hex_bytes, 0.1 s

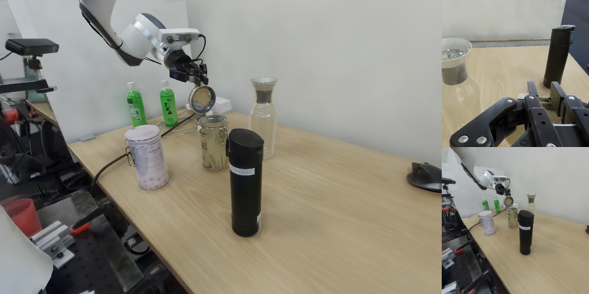R -66 134 704, 56 29 -78, -81 -1 -59, 21. Camera 396, -3 46 89, 100 6 0

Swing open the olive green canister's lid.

800800800800800800F33
